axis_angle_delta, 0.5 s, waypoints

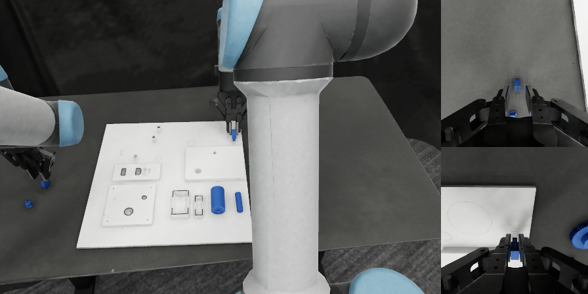R 560 -137 42, -42 4 -90, -9 -100 0, 11. L 462 348 55, 0 0 -100, -36 -93 0, 23. Camera -130 2 726, 67 -10 -74, -15 -99 0

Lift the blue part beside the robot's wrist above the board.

right position: 0.1 0.0 0.6; rotation: 0.25 -0.96 -0.08 0.3; gripper: 0.0
left position: 0.1 0.0 0.0; rotation: 0.02 -0.43 -0.90 0.3; gripper: 2.4
